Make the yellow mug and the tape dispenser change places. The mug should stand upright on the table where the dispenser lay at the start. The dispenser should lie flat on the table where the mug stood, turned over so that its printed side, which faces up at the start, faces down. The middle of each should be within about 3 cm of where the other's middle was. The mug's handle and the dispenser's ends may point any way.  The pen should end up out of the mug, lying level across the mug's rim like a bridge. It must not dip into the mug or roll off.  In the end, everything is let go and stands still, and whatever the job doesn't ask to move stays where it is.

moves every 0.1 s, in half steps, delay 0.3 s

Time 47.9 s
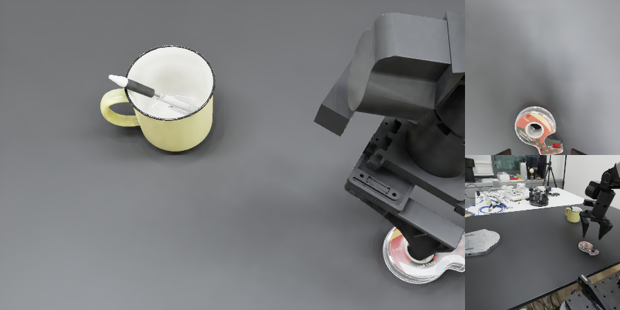C564 R547626293492600494555509583074

R469488499481538479500
R470488501480538477500
R471490503480538477500
R470490501480536477500
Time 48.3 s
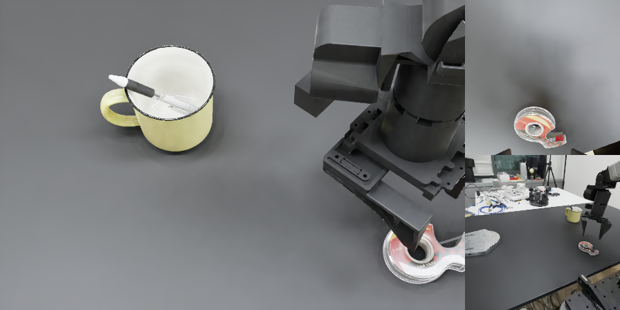C564 R546626294507599486570505571074

R474490499486526487500
R473490497493516500500
R477486497496508505500
R478484499498506504500
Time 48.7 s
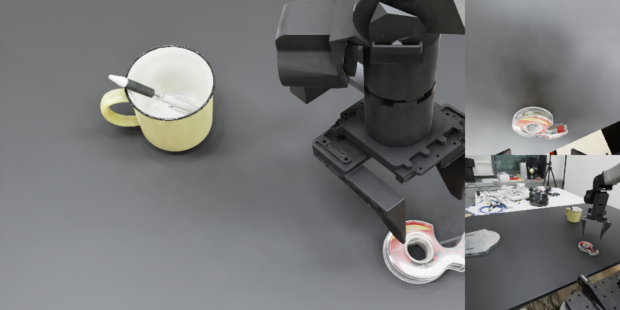C564 R546626295521594475582497558074

R479484500499504505500
R481486499499504505500
R487492501
R491494501
